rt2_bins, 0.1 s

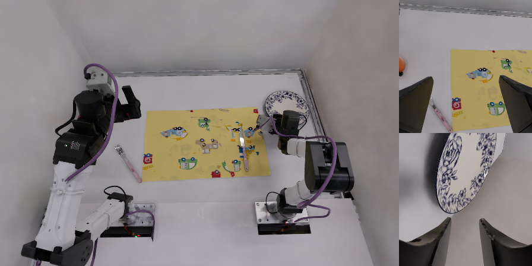R 380 -386 90, 81 -19 -56, 54 -13 83, 38. L 279 257 375, 93 -7 -37, -1 -99 16, 91. Camera -159 16 960, 49 0 -87, -2 -100 -1

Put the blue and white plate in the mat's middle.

0 129 127 120 128 128 128 150 128 128 128 128 128 128 0
